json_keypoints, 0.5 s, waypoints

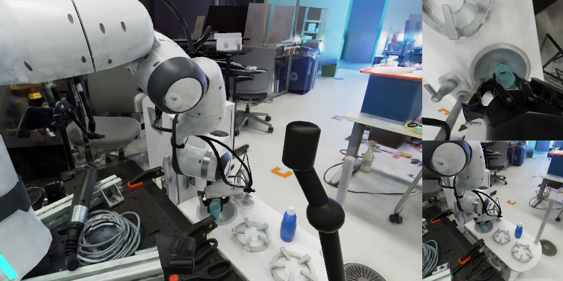R 579 184 9, 0 8 -100, -93 37 3, 49. Camera 126 -460 677, 51 75 -42, 83 -56 0
{"arm": {"points": [579.2, 174.8, 128.9, 611.3, 171.1, 8.3, 547.6, 196.6, 10.1]}}

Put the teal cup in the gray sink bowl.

{"arm": {"points": [585.1, 173.8, 112.6, 601.6, 177.4, -7.0, 574.6, 187.2, -7.0]}}
